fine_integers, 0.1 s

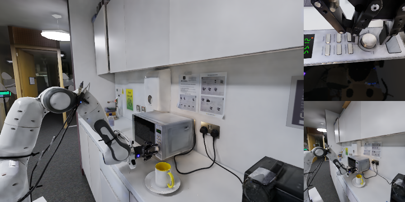R 693 -180 90, 91 -42 -5, 0 10 -100, 44. Camera -57 -754 548, 77 62 -14, 63 -78 -1
69293,-17955,8964,-9157,15871,-14336,4444

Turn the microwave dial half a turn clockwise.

69291,-17954,8948,-9133,15878,-14338,404
